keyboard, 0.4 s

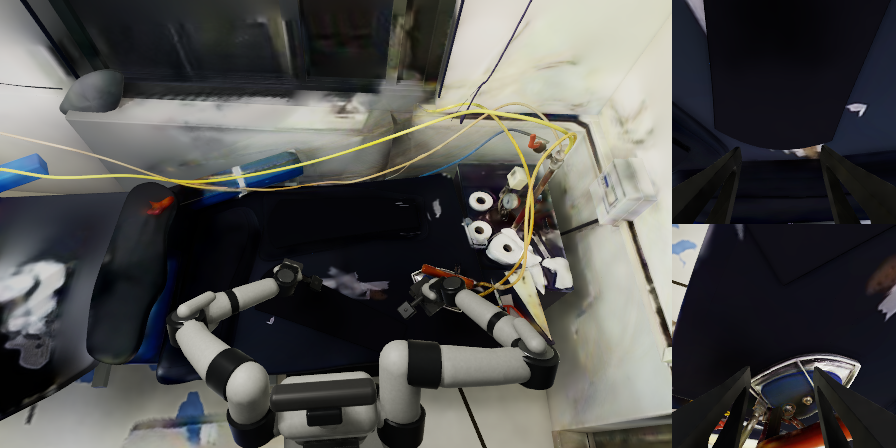R 252 1242 429, 0 100 -1, -57 1 82, 49. L -197 1273 519, -19 98 9, -27 3 -96, 62. Camera 1386, -2 86 51, 100 2 0

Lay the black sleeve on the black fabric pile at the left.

R> a45 f36 s60 q29 x1 L> d22 f37 w61 i1 e10 j6 x15
